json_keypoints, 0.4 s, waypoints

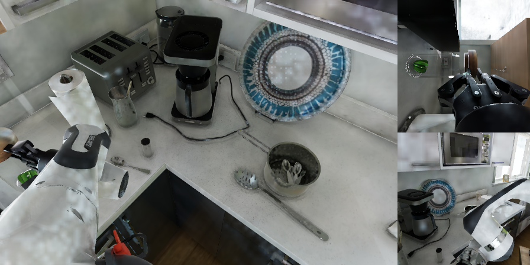R 419 520 238, 11 99 1, 1 -1 100, 25. Camera 119 -63 823, 62 12 -78, 18 -98 0
{"arm": {"points": [405.4, 401.2, 236.7, 418.5, 520.7, 215.2, 419.2, 520.2, 260.5]}}

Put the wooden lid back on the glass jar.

{"arm": {"points": [420.0, 429.9, 231.6, 434.3, 549.1, 222.1, 434.4, 549.0, 242.1]}}
